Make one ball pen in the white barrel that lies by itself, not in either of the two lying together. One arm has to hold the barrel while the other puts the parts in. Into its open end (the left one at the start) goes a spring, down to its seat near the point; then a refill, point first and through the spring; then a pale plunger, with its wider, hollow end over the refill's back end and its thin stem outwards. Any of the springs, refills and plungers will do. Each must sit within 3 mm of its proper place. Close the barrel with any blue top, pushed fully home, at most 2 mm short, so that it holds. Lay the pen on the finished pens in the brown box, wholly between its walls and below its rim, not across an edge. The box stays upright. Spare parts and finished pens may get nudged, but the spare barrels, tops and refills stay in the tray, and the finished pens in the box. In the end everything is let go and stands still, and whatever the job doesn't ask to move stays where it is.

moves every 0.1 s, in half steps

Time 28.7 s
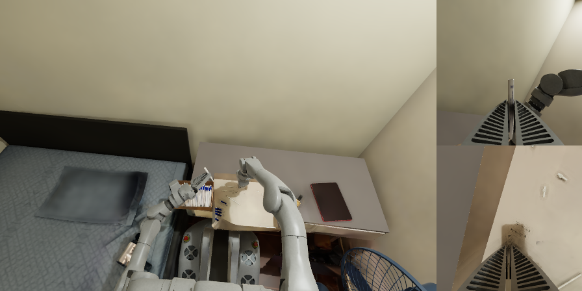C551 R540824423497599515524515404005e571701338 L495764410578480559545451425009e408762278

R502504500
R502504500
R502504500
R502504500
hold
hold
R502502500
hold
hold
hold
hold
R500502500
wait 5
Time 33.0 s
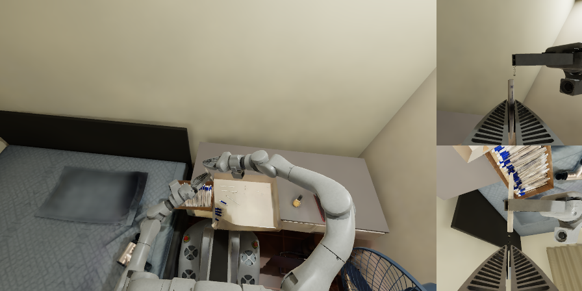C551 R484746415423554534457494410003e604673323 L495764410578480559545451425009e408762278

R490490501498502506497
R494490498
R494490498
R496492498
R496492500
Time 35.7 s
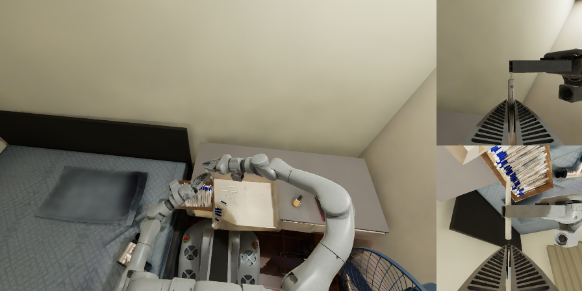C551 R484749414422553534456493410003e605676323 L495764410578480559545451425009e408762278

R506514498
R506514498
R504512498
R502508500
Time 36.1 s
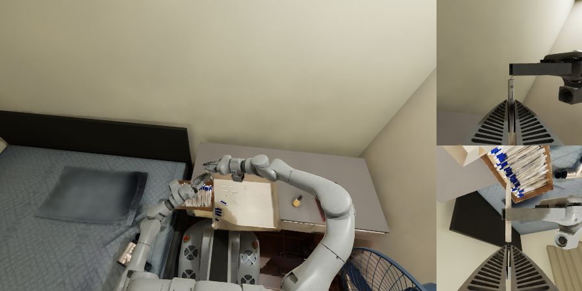C551 R485750414422553534456493410003e605677323 L495764410578480559545451425009e408762278

R502508500
R502508500
R502506500
hold
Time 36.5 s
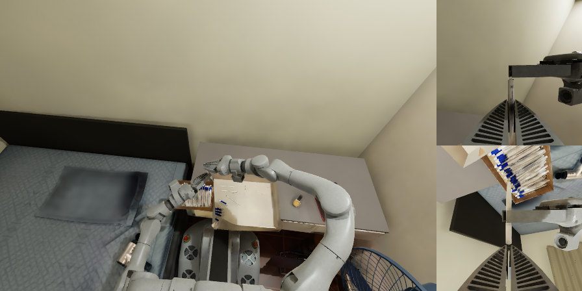C551 R485751414422553534456493410003e605677323 L495764410578480559545451425009e408762278

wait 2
R500500500500500500514
R500500500500500500510
R500500500500500500508
hold
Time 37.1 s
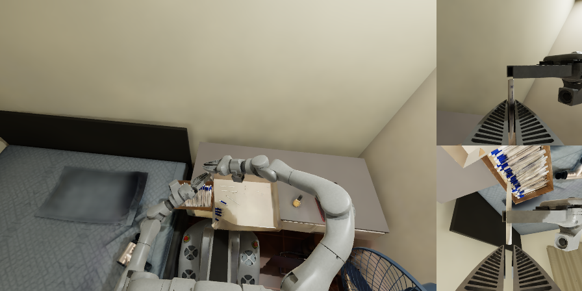C551 R485751414422553534456493410012e605677323 L495764410578480559545451425009e408762278

hold
hold
R527480488
R554460476
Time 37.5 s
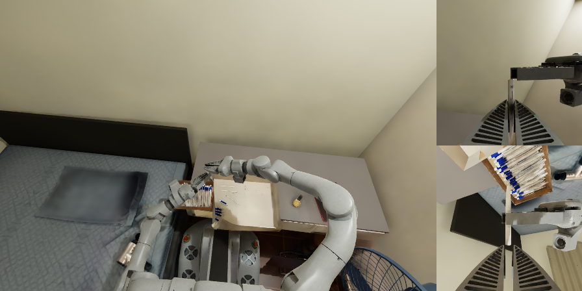C551 R488750412422553534456493410012e607677321 L495764410578480559545451425009e408762278

R541462485463524517500
R516478497426550534500
R504496500413558537500
R504508498411558537500
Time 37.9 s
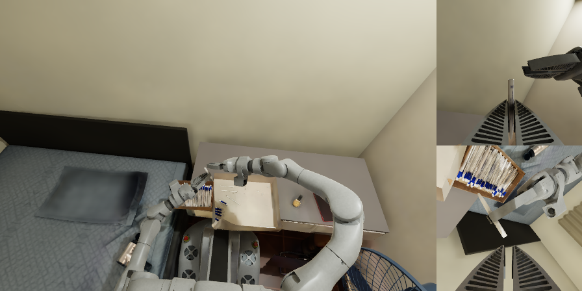C551 R492745412422552534438443446012e610676319 L495764410578480559545451425009e408762278

R502506496411558537500
R502504496417556536500
R500500496448536524500
R500500496444536524500
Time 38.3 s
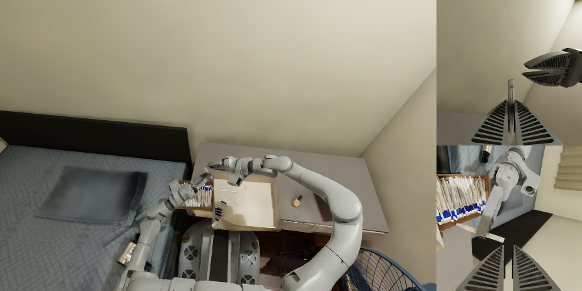C551 R492747412422552535446416504012e611679319 L495764410578480559545451425009e408762278

R496498496426548534500
R500500500448534522500
R504504500446536522500
R500498500424554534500
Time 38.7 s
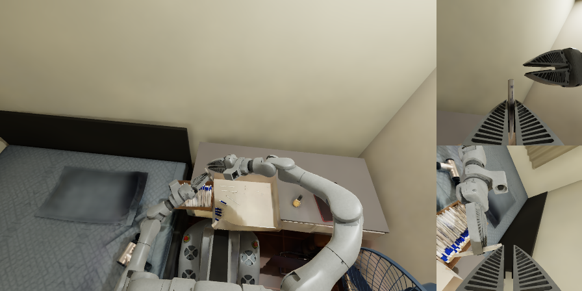C551 R492746411422552535473422556012e611680318 L495764410578480559545451425009e408762278

R502502500450536522500
R502502500486510505500
R496494502
R496494502
R496492500
R496492500
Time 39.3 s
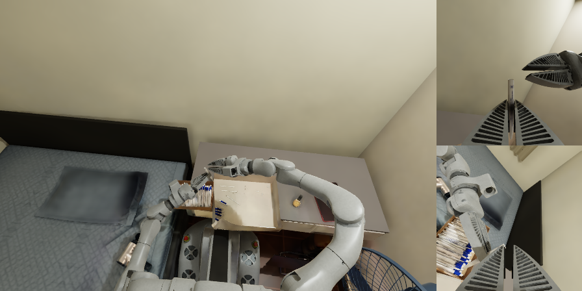C551 R493748411423553535483430569012e612681317 L495764410578480559545451425009e408762278

R498494502
R498496502
hold
hold
R503504508500502500500e498502502
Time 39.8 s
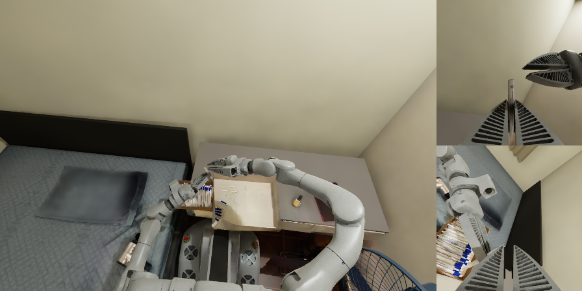C551 R493747411423553535483429569012e612681318 L495764410578480559545451425009e408762278

R512522525494510498500e491502509
R526552546485520493500e481502517
R543586561479530488500e472504526
R557614562473538484500e464506533
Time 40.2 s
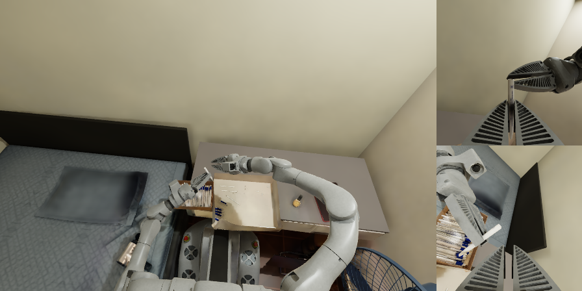C551 R499758422432560541493438578012e608681321 L495764410578480559545451425009e408762278

R573634557466542480500e455508538
R584646546462546477500e447510540
R592656523460548475500e441514541
R596658493458548473500e437516539
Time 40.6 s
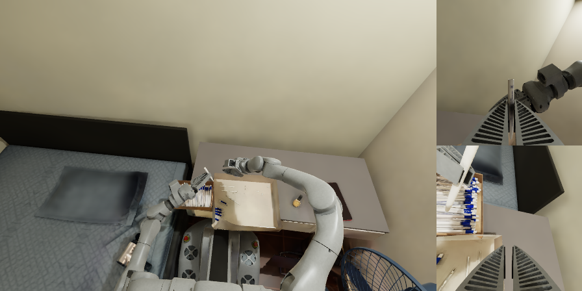C551 R517786429456580542515461591012e598683329 L495764410578480559545451425009e408762278

R594650465458548471500e435518537
R584634437456546471500e432522533
R574616416458542471500e432524529
R559596401460536475500e436522525
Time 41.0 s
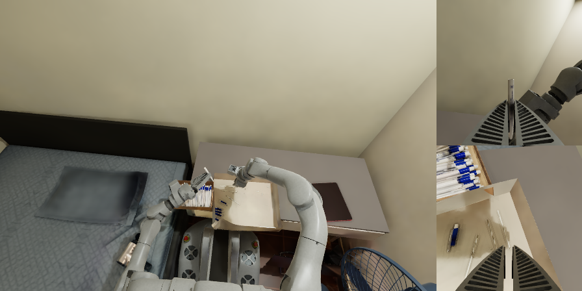C551 R533811416484596525541484590012e585687335 L495764410578480559545451425009e408762278

R544576394462532477500e439522519
R528556400466526480500e445522516
R517540408471520484500e455518511
R511526427479516490500e466514507
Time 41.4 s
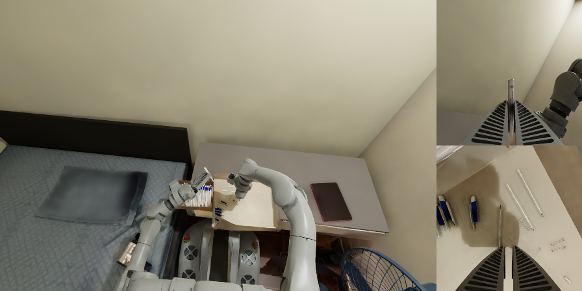C551 R538820397498600504556497583012e576691338 L495764410578480559545451425009e408762278

R505516456487508493500e480508504
R507508483496502496500e490506501
R502504494
R502504498
